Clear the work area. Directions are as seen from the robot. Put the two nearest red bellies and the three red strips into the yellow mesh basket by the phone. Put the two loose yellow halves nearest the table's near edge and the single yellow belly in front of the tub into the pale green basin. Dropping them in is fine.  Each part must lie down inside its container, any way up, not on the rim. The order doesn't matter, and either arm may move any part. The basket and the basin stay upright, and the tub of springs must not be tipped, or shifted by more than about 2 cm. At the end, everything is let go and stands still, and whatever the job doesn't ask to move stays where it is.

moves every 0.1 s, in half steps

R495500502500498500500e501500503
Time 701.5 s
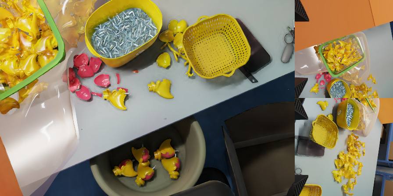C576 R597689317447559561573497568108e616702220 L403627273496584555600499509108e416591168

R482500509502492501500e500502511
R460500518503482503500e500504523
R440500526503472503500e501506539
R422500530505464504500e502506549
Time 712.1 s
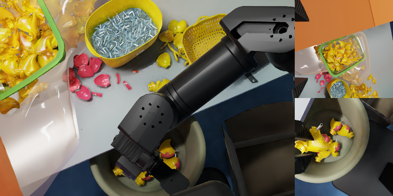C576 R493747264500600500436500423029e559647308 L403627273496584555600499509108e416591168

hold
hold
hold
R500502500500500500540
R500500500500500500540
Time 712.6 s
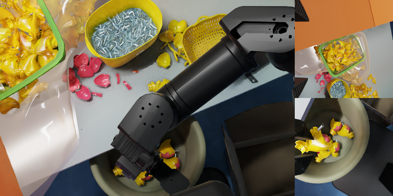C576 R493747264500600500436500424042e559647308 L403627273496584555600499509108e416591168

R500500500500500500540
R500500500500500500533
R500500500500500500520
R500500500500500500511
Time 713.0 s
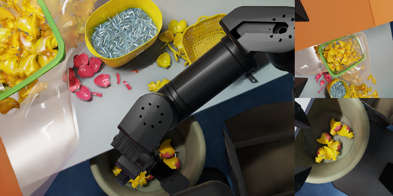C576 R493747264500600500436500424082e559647308 L403627273496584555600499509108e416591168

hold
hold
hold
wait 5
R500502532500510500500e516502501
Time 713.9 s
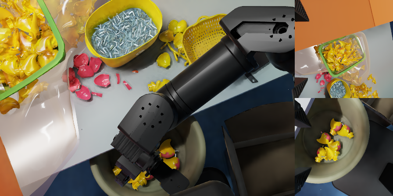C576 R493747265500600500435500424084e561647308 L403627273496584555600499509108e416591168

R504508611500536500500e555504506
R525514701500564500500e600506505
R564516749500580500500e621506498
R596512730500576500500e615506491
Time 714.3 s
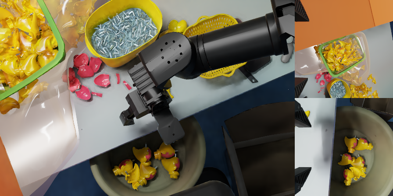C576 R502749304501600500409500459084e577648309 L403627273496584555600499509108e416591168

R584506654500552500500e580504490
R540502563499522502500e536504494
R506502508
R497502497
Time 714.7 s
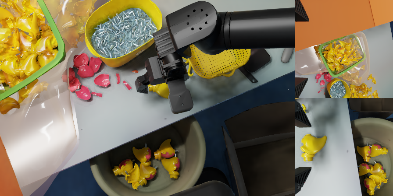C576 R510750318500600500403500475084e586648307 L403627273496584555600499509108e416591168

R499500497
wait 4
R501504498
R499506496
R499518496
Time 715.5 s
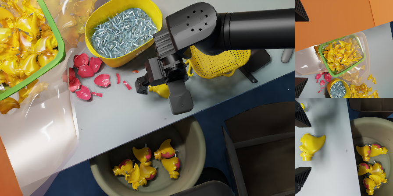C576 R509750317500600500403500474084e586649307 L403627273496584555600499509108e416591168

R500526500
R502532501
R504530501
R503522499
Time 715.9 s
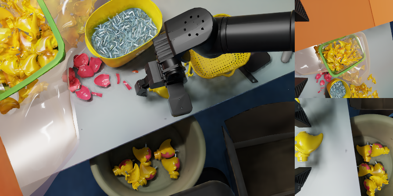C576 R509756317499600500404499474084e584651307 L403627273496584555600499509108e416591168

R502514501
R501506503501502498460
R503504503501502498460
R502502501500500500460
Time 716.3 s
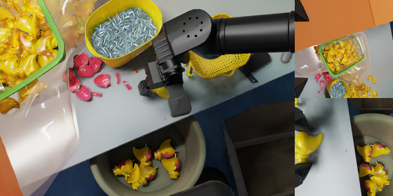C576 R509757317500600500403500474066e584652307 L403627273496584555600499509108e416591168

R502502501500500500460
R504502501501500498460
R504502501501500498460
R502482501
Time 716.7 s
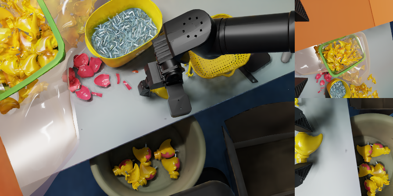C576 R509756317500600500403500474066e584651307 L403627273496584555600499509108e416591168

R502462501
R492442461
R483432420
R486456436
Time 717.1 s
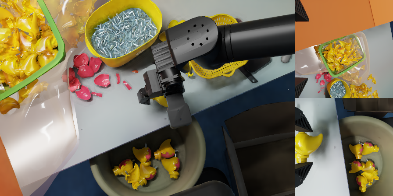C576 R509748309501600500403501475066e587648307 L403627273496584555600499509108e416591168

R492482480
R499496504
R497496503
R497496503
R497496503
R497496501
hold
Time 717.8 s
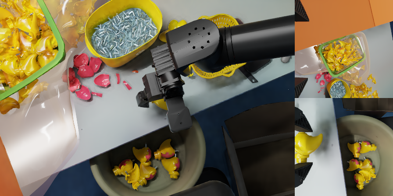C576 R508746307500600500403500474066e588647307 L403627273496584555600499509108e416591168

hold
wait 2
R495500490e497500501
R484504461500498500490e489502502
R474506423500494500490e475502506
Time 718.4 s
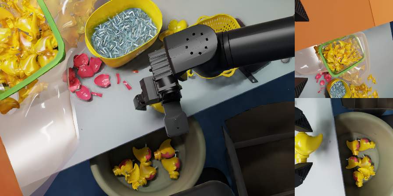C576 R506745302500600501403500474066e586647307 L403627273496584555600499509108e416591168

R473510389498490499490e464504506
R481508373498488499490e459504507
R490504370498488499490e458506506
R502500378498490499490e461506503
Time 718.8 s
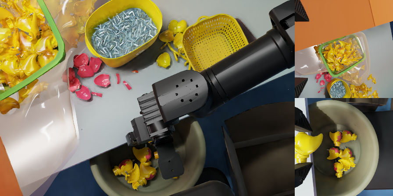C576 R502746279499600500405500469066e579648309 L403627273496584555600499509108e416591168

R509498401498492499490e467504503
R512500436498494499490e478504501
R507502473e489502500
R503502492
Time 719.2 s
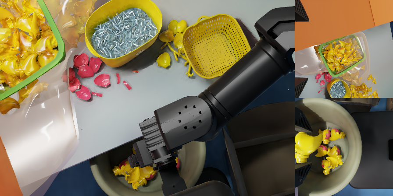C576 R503745268500600499406500466066e575648309 L403627273496584555600499509108e416591168

hold
hold
hold
R501502498500500500514
R501502498500500500511
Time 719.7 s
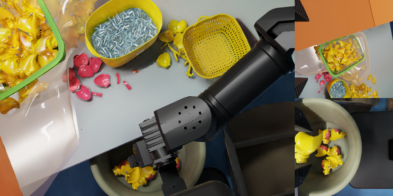C576 R503746268500600499406500466070e575648309 L403627273496584555600499509108e416591168

R500500500500500500509
hold
hold
hold
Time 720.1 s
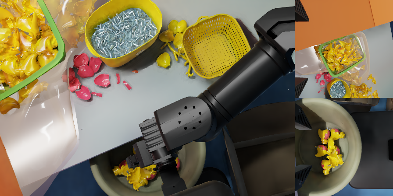C576 R503746268500600499406500466076e575648309 L403627273496584555600499509108e416591168

hold
hold
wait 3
R494504536506508500500e506500500
R486510631522530503500e526502498
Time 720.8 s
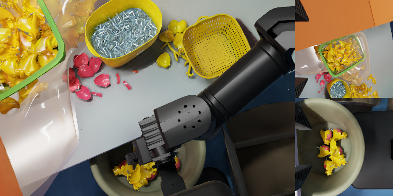C576 R502746275499600504404500471076e577648309 L403627273496584555600499509108e416591168

R497512738538554507500e551504494
R534504791545566505500e565506491
R569494772544562501500e559506489
R564490681530544500500e539504492
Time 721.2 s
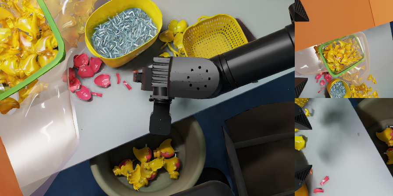C576 R509746326504594533401500511076e587649307 L403627273496584555600499509108e416591168

R534498571511518500500e517502495
R508502513
hold
hold
hold
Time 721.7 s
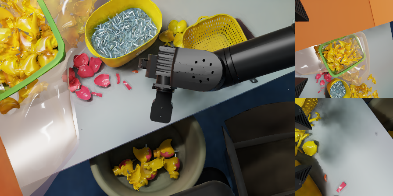C576 R511745332505593535401500516076e588649307 L403627273496584555600499509108e416591168

R498508506507506498479
R494514513514512496479
R497526508510508497484
R502530507503502499494
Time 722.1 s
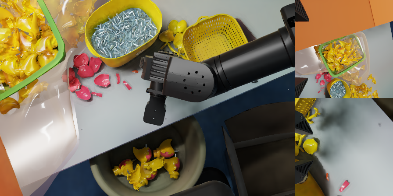C576 R510748334508591541402499521056e584652308 L403627273496584555600499509108e416591168

R507530511
R504528512
R505528510
R504520506
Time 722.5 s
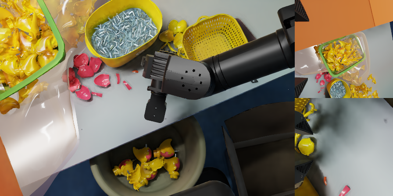C576 R511753336508591541402499521055e583654307 L403627273496584555600499509108e416591168

R503512503
R500506500500500500460
R500504500500500500460
R501502498500500500460
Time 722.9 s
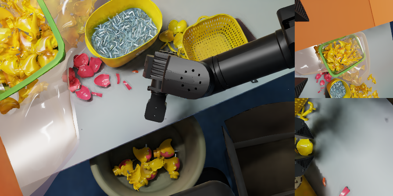C576 R511754337508591541402499521037e583654307 L403627273496584555600499509108e416591168

R503502499498500499464
R503502499498500499464
R503502499500500500464
R497456478
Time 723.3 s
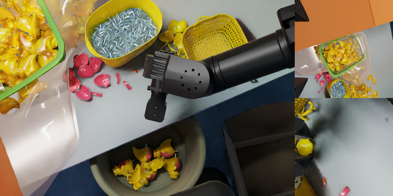C576 R512753336509591541402500521037e584653307 L403627273496584555600499509108e416591168

R494412458
R494390445497494501490
R508394435495490502490
R517400432493490502490
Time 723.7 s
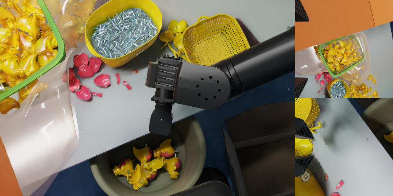C576 R514734323508592538402502517037e589645307 L403627273496584555600499509108e416591168

R516400429493490502490
R505436461497492503490
R497474490
R499496502
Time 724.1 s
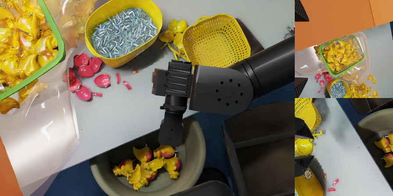C576 R515725316506593536401501513037e594641305 L403627273496584555600499509108e416591168

hold
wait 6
R495516479494492498490e493504502
R485556423480472495490e483518505
R480596349464450494490e474534508
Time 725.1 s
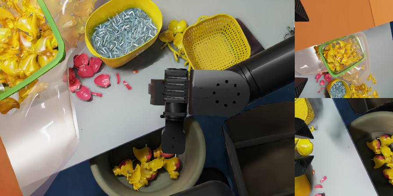C576 R513728310503595531400502504037e593642306 L403627273496584555600499509108e416591168

R494608299451440494490e470542508
R507588297451444494490e473542505
R514552357465464496490e480530504
R510522436484486499490e491514501
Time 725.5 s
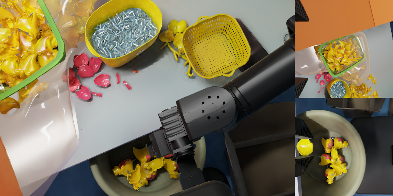C576 R512745274499600501406500467037e588649307 L403627273496584555600499509108e416591168

R505506485
R503504497
R503504497
R503504497
R503504497
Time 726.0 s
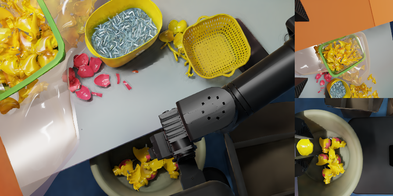C576 R513746272500600500406500466037e588649307 L403627273496584555600499509108e416591168

hold
hold
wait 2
R500500500500500500514
R500500500500500500511
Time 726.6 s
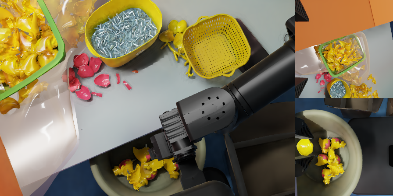C576 R513746272500600499406500466041e588649307 L403627273496584555600499509108e416591168

R500500500500500500509
hold
hold
hold
